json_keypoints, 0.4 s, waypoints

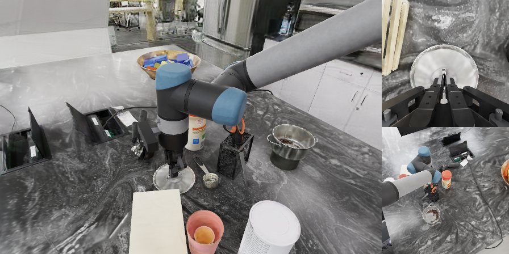R 664 219 32, 0 0 -100, 85 -53 0, 4. Camera 390 577 504, 43 -69 -58, -83 -55 4
{"arm": {"points": [664.1, 218.8, 152.1, 654.2, 225.1, 32.0, 674.5, 212.5, 32.1]}}

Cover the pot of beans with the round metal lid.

{"arm": {"points": [648.9, 202.4, 292.7, 640.6, 208.7, 172.8, 656.6, 196.8, 172.7]}}
